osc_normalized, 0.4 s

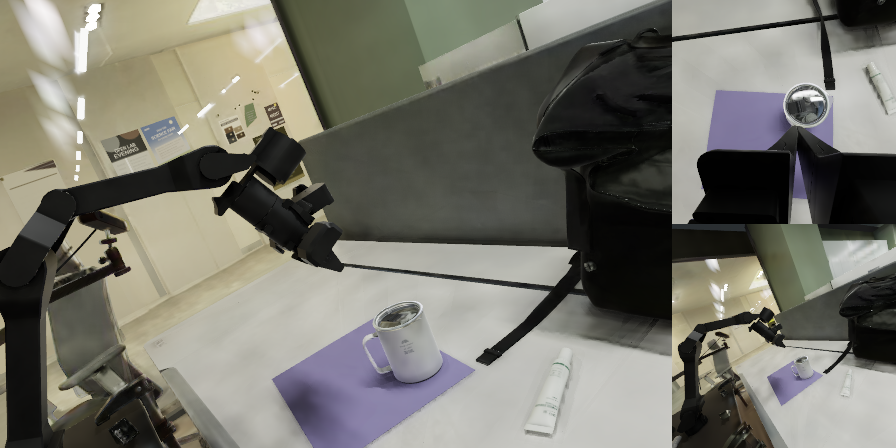R 489 -80 218, 47 -6 -88, -15 -99 -2, 0. Camera 178 -687 423, 48 85 -21, 77 -52 -38

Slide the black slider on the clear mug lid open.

[0.173, -0.078, -0.320, 0.004, 0.168, -0.068, 1.00]
